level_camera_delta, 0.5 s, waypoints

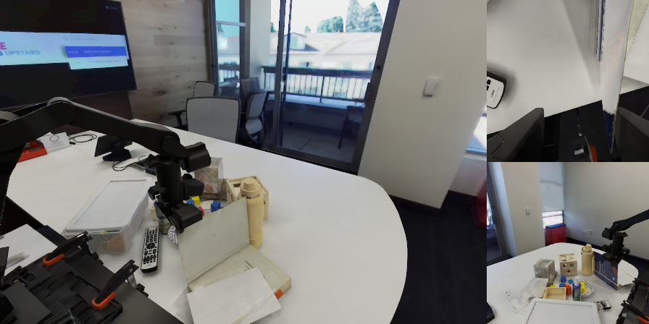R -180 424 493, 0 100 -1, 66 -1 -75, 36. Camera 644, 0 43 90, 100 1 0

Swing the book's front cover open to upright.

R510495488500500500499
